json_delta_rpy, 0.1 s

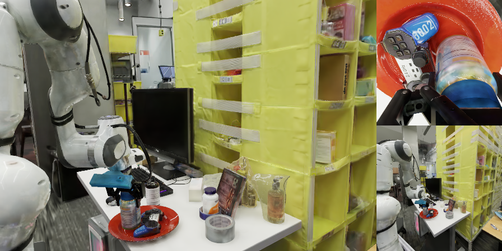R 455 148 95, 22 7 -97, -32 95 -1, 72. Camera -164 -509 503, 84 53 -14, 53 -85 -4

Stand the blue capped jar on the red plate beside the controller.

{"arm": {"position": {"x": -0.6, "y": -0.1, "z": -0.3}, "rotation": {"roll": -0.1, "pitch": 0.2, "yaw": 0.0}, "grip": 0.38}}
